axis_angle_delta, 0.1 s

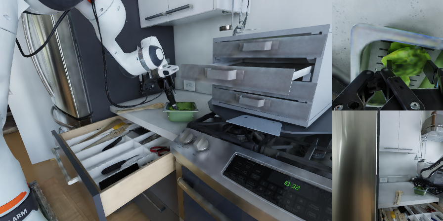R 671 59 61, 21 -20 -96, 67 74 -1, 50. Camera 60 -500 339, 66 67 -33, 69 -72 -7

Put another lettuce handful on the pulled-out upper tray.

position: -0.1 -0.1 0.6; gripper: 5.0
